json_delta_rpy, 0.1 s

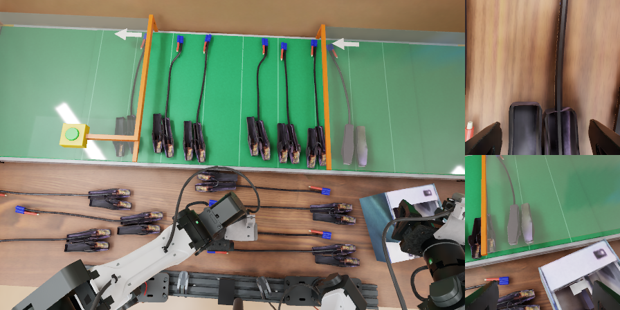R 193 -370 281, 75 -16 -64, -21 -98 0, 67. L 152 2 26, 2 -31 -95, -100 -5 -1, 62. Camera 145 3 858, 25 -1 -97, 3 -100 2

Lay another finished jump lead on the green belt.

{"left": {"position": {"x": -0.1, "y": 0.1, "z": -2.1}}}
